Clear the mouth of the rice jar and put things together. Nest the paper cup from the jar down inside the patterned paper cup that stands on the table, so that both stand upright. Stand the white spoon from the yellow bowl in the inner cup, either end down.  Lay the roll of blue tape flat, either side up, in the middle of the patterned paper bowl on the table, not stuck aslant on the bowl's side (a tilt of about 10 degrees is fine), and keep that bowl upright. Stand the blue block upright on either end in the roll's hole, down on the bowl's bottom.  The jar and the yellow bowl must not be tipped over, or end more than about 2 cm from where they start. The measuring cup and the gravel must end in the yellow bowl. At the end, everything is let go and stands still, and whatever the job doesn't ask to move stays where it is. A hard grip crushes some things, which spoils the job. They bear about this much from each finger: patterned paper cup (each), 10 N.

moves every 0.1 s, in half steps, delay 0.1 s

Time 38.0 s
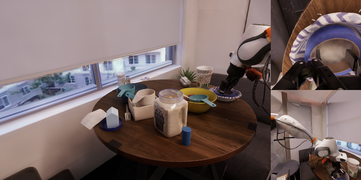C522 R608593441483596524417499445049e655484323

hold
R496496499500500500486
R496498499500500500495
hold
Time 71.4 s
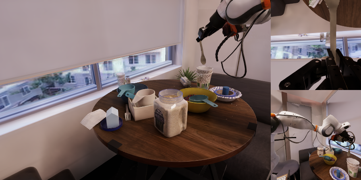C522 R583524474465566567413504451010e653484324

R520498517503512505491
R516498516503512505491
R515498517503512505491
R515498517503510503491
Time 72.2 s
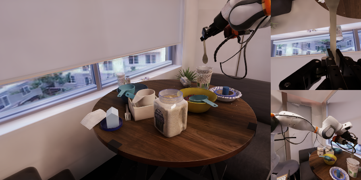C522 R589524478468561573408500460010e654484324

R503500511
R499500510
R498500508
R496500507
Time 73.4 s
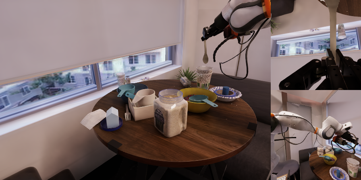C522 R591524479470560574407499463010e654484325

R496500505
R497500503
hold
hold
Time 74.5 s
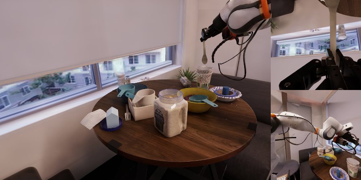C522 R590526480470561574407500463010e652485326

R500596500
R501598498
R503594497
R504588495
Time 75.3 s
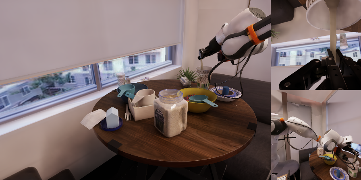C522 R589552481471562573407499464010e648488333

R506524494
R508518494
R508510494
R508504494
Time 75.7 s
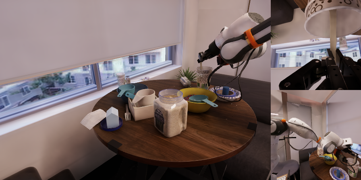C522 R589555481471562573407499464010e647489334

R508502496
R508502496
R508502496
R508502494
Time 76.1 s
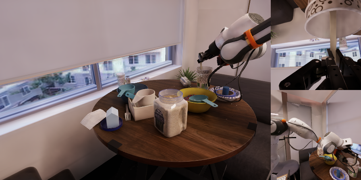C522 R589555481470561573407499463010e647489334

R506502495503498499540
R504500495501498498540
R502498494500500500540
R501496496500500500533
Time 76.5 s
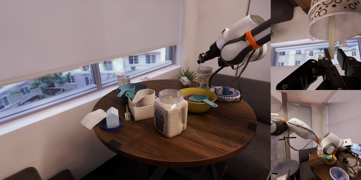C522 R590556481470560574407500462028e648489334

R501496496500500500524
R501496496500500500516
R501496496498500499507
R501498496
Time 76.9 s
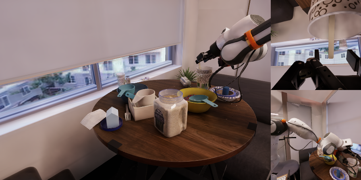C522 R590556480470560574407500462053e648489334

hold
hold
hold
hold
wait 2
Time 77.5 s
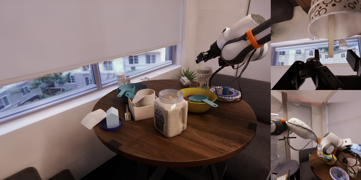C522 R590555480470560574407500462053e648488333

R502482492
R505464485
R509434471500500500535
R515414459499500502535
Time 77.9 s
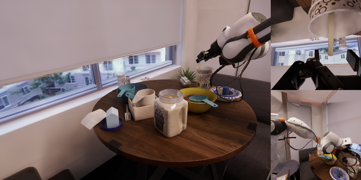C522 R590553479470561574407501462054e649487332

R517408453499502502532
R520412450499502502524
R514444462499502502515
R508474475499502502506
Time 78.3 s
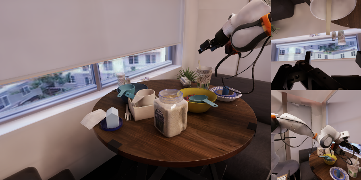C522 R593539474470560574408501462084e654484324

R501498490
R497508497
R495508503
R494504505
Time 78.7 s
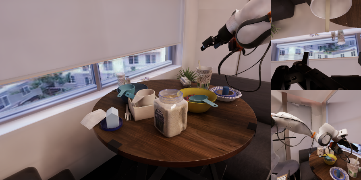C522 R594537471470561574407500462087e656483321

R496500505
R496500505
R498500506
R498500506
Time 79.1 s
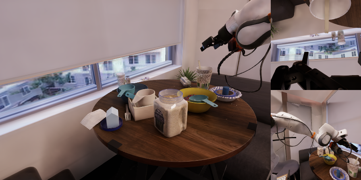C522 R593538471470561574407500463087e656483321

R498500506
R498500506
R498498506
R498498506
R498496506
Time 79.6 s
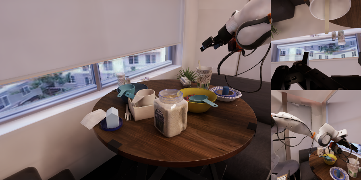C522 R593538471470561574407500463087e656483321

R498496506
R498496506
R499498504
hold
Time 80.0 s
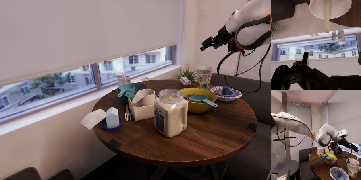C522 R593538472470560574407500463087e656483321

hold
hold
hold
hold
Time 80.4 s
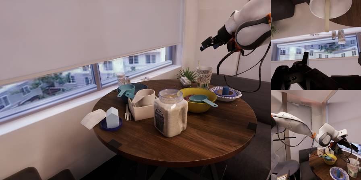C522 R593538472470560574407500463087e656483322

hold
hold
hold
hold
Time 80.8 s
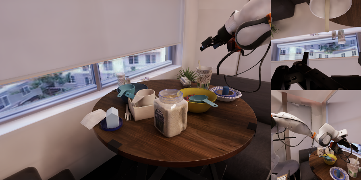C522 R593537472470560574407500463087e656483322

hold
hold
hold
hold
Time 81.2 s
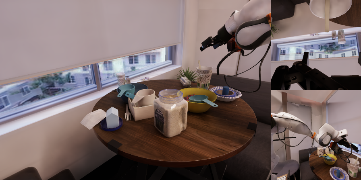C522 R593538472470560574407500463087e656483322

done
